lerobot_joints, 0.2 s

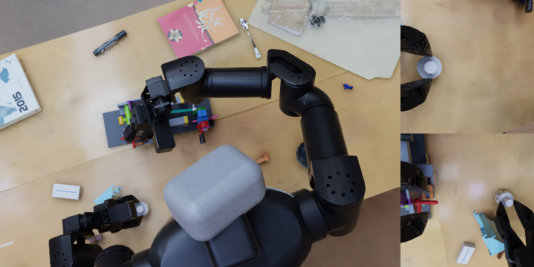R joints -65 -17 84 -86 17 -20 64, 340 136 124, -18 44 -88, 14 90 42, 32. L joints 47 31 12 -134 -32 4 -80, 147 208 49, -5 -50 -87, -100 10 0, 37. Camera 96 24 1403, 15 -6 -99, -35 -94 0
{"right_j1.pos": -64.6, "right_j2.pos": -17.5, "right_j3.pos": 84.3, "right_j4.pos": -86.2, "right_j5.pos": 16.7, "right_j6.pos": -19.9, "right_j7.pos": 63.5, "right_grip.pos": 35, "left_j1.pos": 46.7, "left_j2.pos": 30.6, "left_j3.pos": 11.8, "left_j4.pos": -134.0, "left_j5.pos": -31.7, "left_j6.pos": 4.2, "left_j7.pos": -79.5, "left_grip.pos": 40}

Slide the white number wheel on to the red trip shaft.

{"right_j1.pos": -64.6, "right_j2.pos": -17.5, "right_j3.pos": 84.3, "right_j4.pos": -86.2, "right_j5.pos": 16.7, "right_j6.pos": -19.9, "right_j7.pos": 63.5, "right_grip.pos": 35, "left_j1.pos": 46.4, "left_j2.pos": 30.6, "left_j3.pos": 11.4, "left_j4.pos": -133.8, "left_j5.pos": -31.9, "left_j6.pos": 4.3, "left_j7.pos": -79.4, "left_grip.pos": 0}
